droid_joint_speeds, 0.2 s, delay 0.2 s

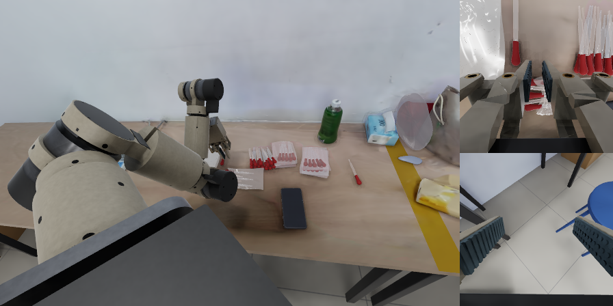R joints 118 -89 68 83 -10 -59 -153, 553 -425 -36, 67 -1 -74, -2 -100 -1, 76. L joints -128 -95 63 -115 8 128 -18, 421 566 63, 20 -8 -98, 72 -67 20, 13. Base. Head 52 52. Camera 147 45 684, 34 60 -72, 77 -62 -15

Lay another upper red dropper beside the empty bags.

[0.00, 0.00, 0.00, 0.00, 0.00, 0.00, 0.00, 0.00, -0.12, -0.06, -0.77, 0.13, -0.64, -0.23, -0.05, 0.84, 0.000, 0.000, 0.00, 0.00, 0.00]
